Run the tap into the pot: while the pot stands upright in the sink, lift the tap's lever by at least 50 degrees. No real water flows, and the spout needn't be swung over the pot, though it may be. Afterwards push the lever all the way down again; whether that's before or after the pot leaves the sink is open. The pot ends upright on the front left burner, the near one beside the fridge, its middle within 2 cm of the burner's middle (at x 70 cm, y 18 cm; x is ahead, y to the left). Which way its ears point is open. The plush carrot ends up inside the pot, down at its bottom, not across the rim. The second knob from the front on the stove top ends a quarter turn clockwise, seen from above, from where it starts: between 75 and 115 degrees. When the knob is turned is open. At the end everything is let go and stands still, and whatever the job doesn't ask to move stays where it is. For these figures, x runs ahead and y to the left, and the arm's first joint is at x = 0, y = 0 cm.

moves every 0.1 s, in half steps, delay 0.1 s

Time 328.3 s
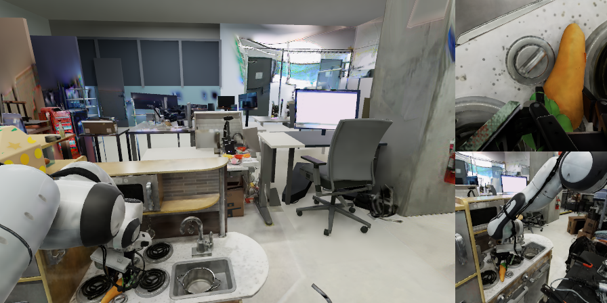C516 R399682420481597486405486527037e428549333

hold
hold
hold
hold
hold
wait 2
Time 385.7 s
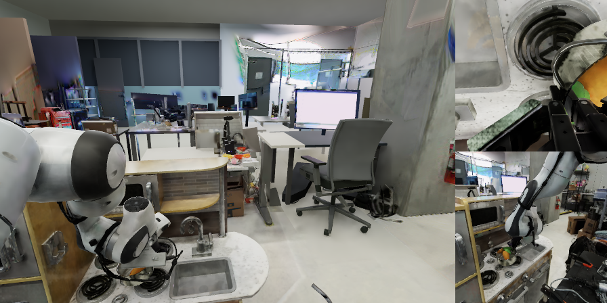C516 R425662432495593537401498490006e429526329

R443474458500526494494
R440474458501528496494
R449474461501526496494
R444476460500526497494
R442478460500528497494
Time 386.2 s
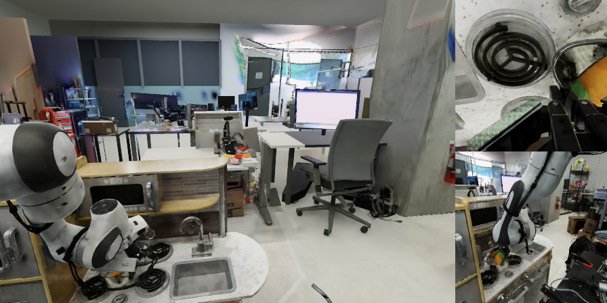C516 R409661428501593537400499504006e412525324

R453480462500526497494
R451490464497524497494
R456500468497520497494
R471504475497518497494
R481514482499514496494
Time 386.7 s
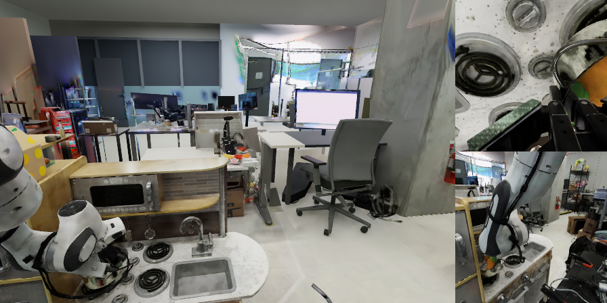C516 R396660423504593537401499515006e398525318

R491520489499510496494
R497522494497506497494
R506522500
R511520503
R513512504
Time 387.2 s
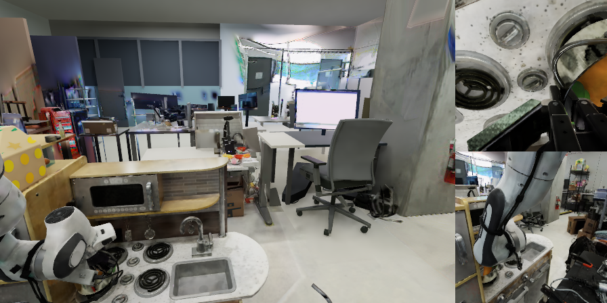C516 R391664421506593537402500517006e393528316

R514512503
R514512503
R514510503
R514512503
R516518501
